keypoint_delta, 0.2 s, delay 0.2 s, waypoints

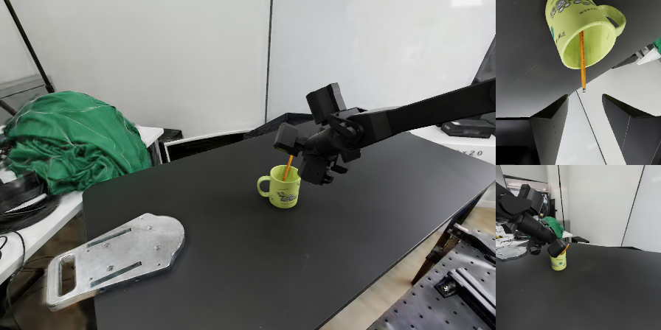R 144 329 558, -19 63 75, -93 -36 7, 42. Camera 493, 0 55 84, 100 -1 0

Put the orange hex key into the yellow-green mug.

R501491493505502500497498503
